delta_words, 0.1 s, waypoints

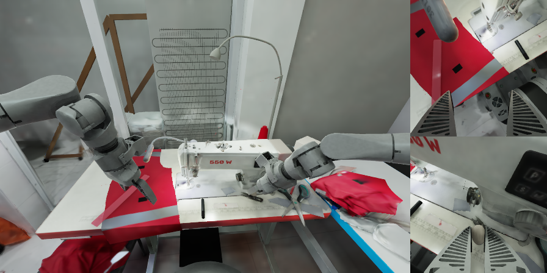R 209 562 505, -23 86 45, 88 0 47, 27. L -228 468 402, 9 98 19, 90 0 -43, 119. Base. Camera 630, 0 50 87, 100 -1 0

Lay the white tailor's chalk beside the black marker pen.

R left 13 near 2 tipnear 1 close 5 L near 1 tipaway 0 B500500500
